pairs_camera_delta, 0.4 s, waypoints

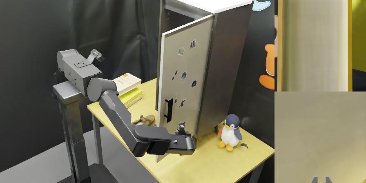R 216 215 1515, -10 -38 92, 99 -6 9, 7. L -232 -42 2276, 95 -18 25, 0 83 56, 44. Camera 1394, 0 -83 -56

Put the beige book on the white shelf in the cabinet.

R: position x=+0 y=+0 z=+0 rotation rx=+0.1 ry=+0.0 rz=+0.1 grip=-1 | L: position x=-11 y=-46 z=-135 rotation rx=+0.5 ry=+14.7 rz=+9.4 grip=-44
